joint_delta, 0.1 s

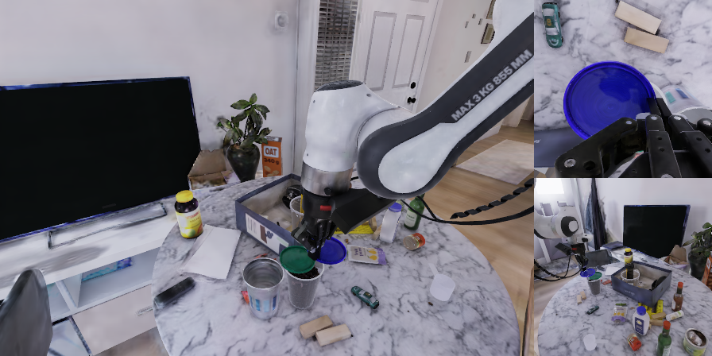R joints 17 16 8 -124 -7 143 36, 522 242 197, 4 0 -100, 12 99 1, 4. Camera 291 609 589, 64 -63 -45, -70 -71 -1

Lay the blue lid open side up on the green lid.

R498604500650495434476496
